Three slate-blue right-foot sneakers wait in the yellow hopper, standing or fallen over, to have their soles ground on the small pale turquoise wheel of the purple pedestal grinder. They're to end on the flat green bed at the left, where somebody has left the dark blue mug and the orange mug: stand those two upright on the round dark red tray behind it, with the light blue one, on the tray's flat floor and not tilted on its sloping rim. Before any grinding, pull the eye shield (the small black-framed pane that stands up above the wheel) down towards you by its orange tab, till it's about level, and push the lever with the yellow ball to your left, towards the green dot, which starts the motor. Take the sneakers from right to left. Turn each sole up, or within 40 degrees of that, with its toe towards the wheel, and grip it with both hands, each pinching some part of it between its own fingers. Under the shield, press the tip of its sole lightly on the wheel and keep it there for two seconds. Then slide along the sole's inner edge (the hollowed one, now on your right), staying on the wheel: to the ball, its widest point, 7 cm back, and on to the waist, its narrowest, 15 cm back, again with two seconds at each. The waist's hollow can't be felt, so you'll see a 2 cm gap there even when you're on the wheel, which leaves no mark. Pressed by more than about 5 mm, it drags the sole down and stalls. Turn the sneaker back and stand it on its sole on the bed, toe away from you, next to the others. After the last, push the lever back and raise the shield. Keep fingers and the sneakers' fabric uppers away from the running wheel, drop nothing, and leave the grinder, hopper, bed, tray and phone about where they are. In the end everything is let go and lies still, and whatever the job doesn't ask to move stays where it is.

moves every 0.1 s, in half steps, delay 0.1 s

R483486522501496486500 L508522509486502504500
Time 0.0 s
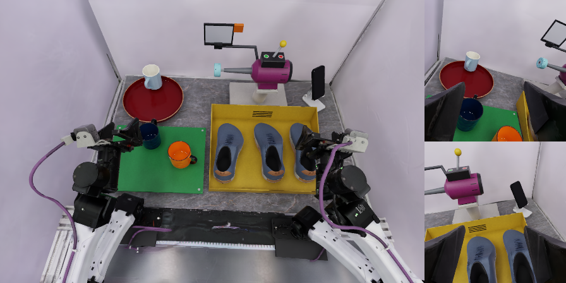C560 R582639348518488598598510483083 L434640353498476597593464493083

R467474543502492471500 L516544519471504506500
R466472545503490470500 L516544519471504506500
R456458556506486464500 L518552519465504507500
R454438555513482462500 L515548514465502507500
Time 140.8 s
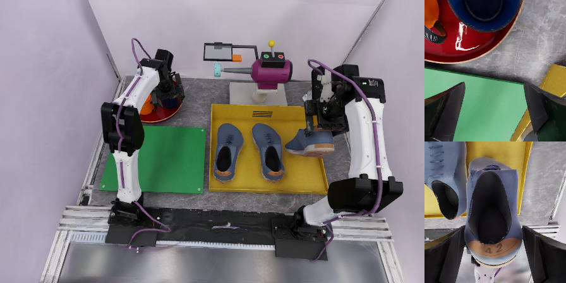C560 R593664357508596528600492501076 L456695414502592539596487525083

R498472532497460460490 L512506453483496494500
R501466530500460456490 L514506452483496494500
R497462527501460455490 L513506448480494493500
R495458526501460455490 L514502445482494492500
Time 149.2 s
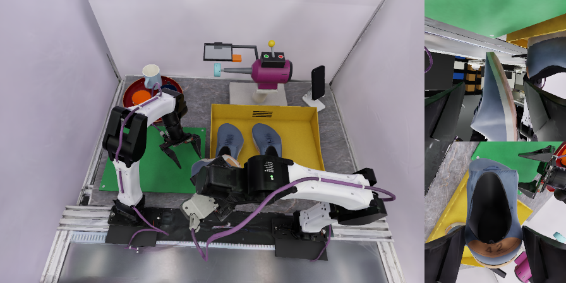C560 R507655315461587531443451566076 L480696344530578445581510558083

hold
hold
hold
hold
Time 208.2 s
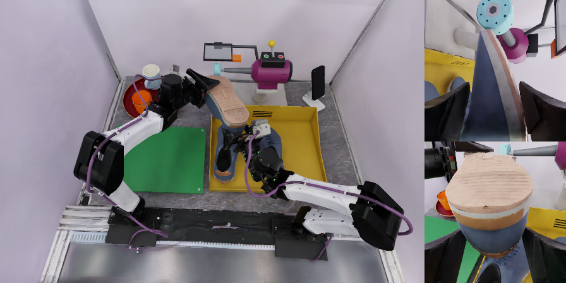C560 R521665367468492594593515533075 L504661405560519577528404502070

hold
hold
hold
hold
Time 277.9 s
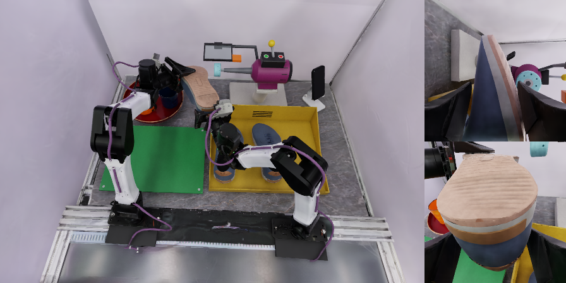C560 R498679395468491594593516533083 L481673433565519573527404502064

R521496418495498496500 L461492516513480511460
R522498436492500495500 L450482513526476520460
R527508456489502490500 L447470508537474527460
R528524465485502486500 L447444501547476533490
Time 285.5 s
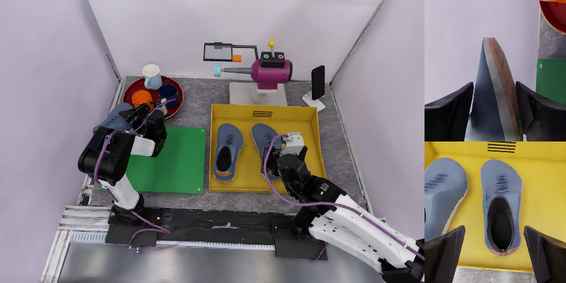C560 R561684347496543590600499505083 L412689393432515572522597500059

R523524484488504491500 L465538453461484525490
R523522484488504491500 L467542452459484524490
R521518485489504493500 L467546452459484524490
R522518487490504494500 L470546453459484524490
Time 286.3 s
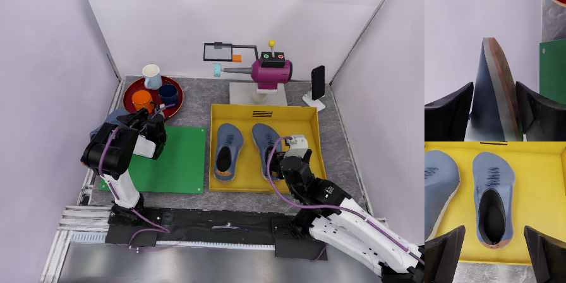C560 R565685344499546589600497503083 L409692389426515565514599493059

R509514492492502495500 L478532462465490519490
R508512493492502495500 L479534464465490516490
R508512493494500497500 L479532464465490516490
R506510494494500497500 L480532466467490515490
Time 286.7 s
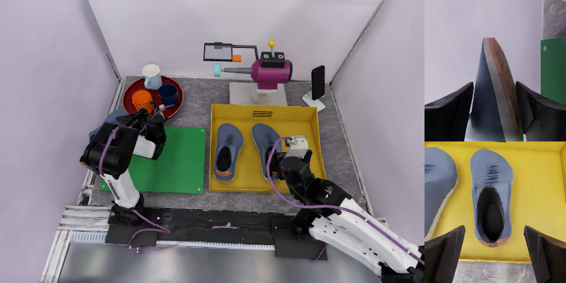C560 R565686343500547588600496502083 L409692389425515565513599492059

R502508496 L481532467467490515490
R501504497 L487526475472494512490
L494518485479498508490
L498508492489500504490
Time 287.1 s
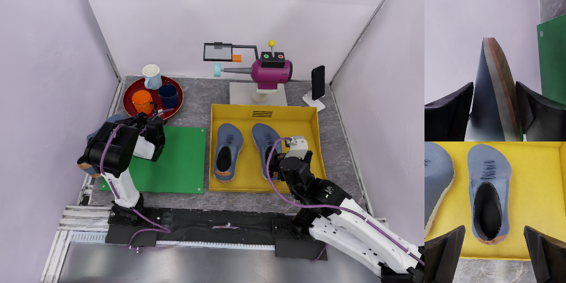C560 R566687343501549587600494502083 L406695385422517560508598482059

hold
R498498501
R499496503
R499496503
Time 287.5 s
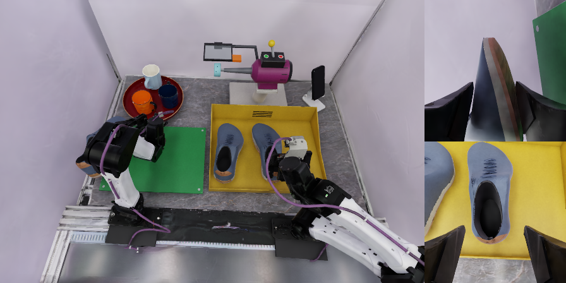C560 R566688343501550587600494503083 L406696385422519559506597477059

R499496503
R498496501
R497496502
R497496502
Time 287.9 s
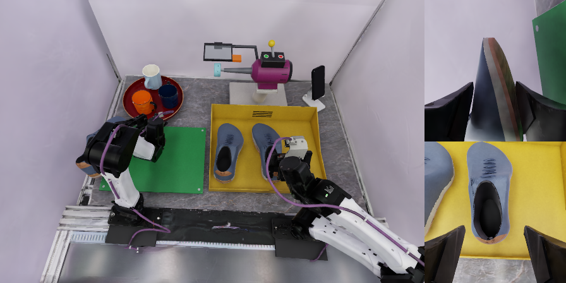C560 R566688343501550587600494502083 L406696385422519559506597477059

R498496501
R498496501
R498496501
R498496501
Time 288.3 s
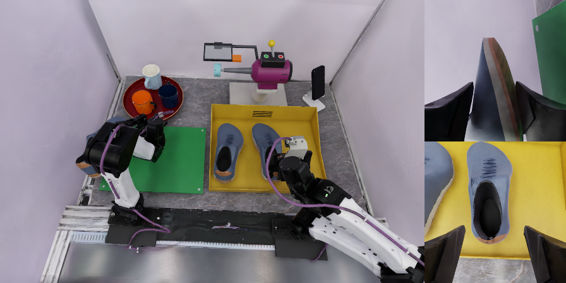C560 R566688343501550587600494502083 L406696385422519559506597477059

R498496501
R498496501
R499496503
R501496502
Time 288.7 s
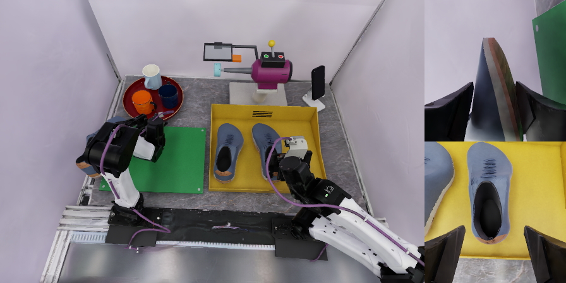C560 R566688343501550587600494502083 L406696385422519559506597477059

hold
hold
hold
hold
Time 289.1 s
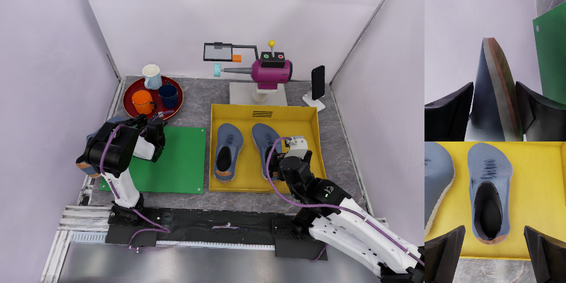C560 R566687343501550587600495502083 L406696385422519559506597477059

hold
hold
hold
hold
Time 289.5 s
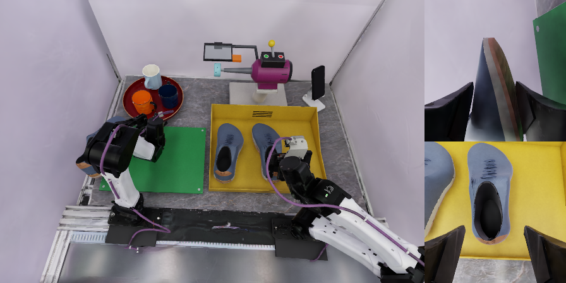C560 R566687343501550587600495502083 L406696385422519559506597478059

hold
hold
hold
hold
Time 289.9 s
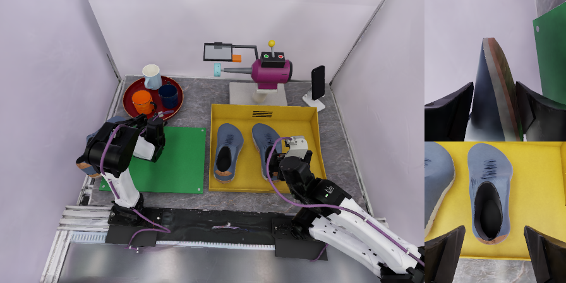C560 R566687343501550587600495502083 L406696385422519559506597478059

hold
hold
hold
hold
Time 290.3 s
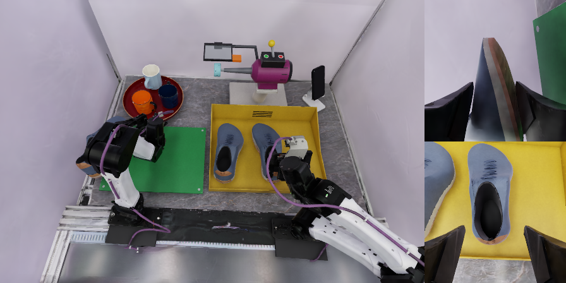C560 R566687343501549587600495502083 L406696385422519559506597478059

hold
hold
hold
hold
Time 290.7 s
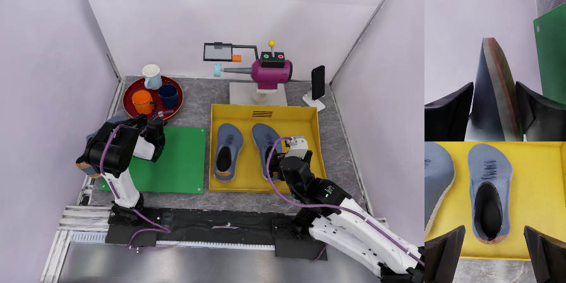C560 R566687343501549587600495502083 L406696385422518559506597478059

hold
hold
hold
hold
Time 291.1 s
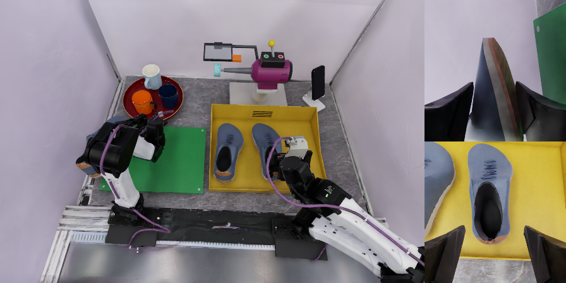C560 R566687343501549587600495502083 L406696385422518559506597478059

hold
hold
hold
hold
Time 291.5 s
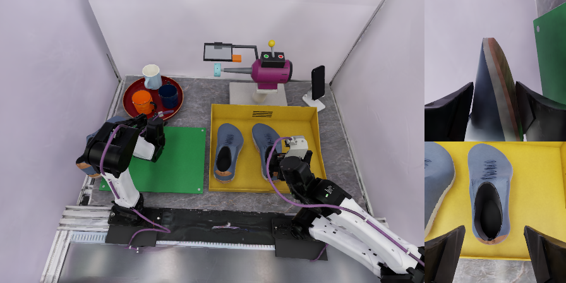C560 R566687343501549587600495502083 L406696385422518559506597478059

hold
hold
hold
hold
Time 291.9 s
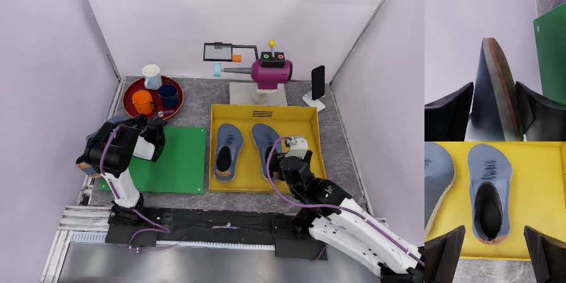C560 R566687343501549587600495502083 L406696385422518559506597478059

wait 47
R497520502499498498500 L499506503502490496490
R496540505497496499500 L497512506506482494490
R494558506496494498500 L496516509508472493490
R497576506495492496500 L495518512509468492490
